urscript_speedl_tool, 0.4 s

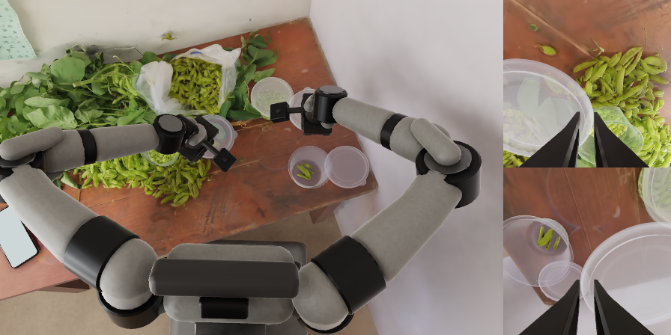R 161 1039 424, 0 100 -1, 1 1 100, 13. L -125 1062 370, -2 100 -1, -62 -2 -78, 13. Camera 1186, 1 96 29, 100 -1 0

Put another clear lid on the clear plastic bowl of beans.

speedl(in_tool([0.000, -0.059, 0.007, 0.00, 0.00, 0.00]), a=5) # right
rq_move(255) # right
speedl(in_tool([-0.042, 0.042, -0.004, 0.00, -0.01, -0.11]), a=5) # left
rq_move(255) # left
